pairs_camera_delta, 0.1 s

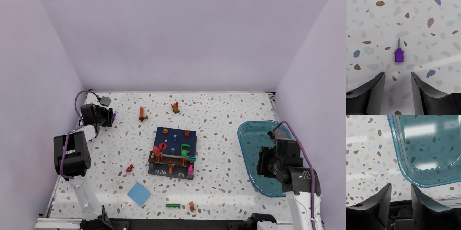R 343 198 798, 8 -1 100, 99 11 -8, 31. L -348 14 1155, 20 -37 91, 97 22 -13, 41. Camera 996, -1 -56 -83

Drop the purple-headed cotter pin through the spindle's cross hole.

R: position x=-1 y=+0 z=+2 rotation rx=-0.5 ry=-0.3 rz=-0.1 grip=+1 | L: position x=+4 y=-8 z=+11 rotation rx=+0.5 ry=+1.2 rz=-0.8 grip=+1
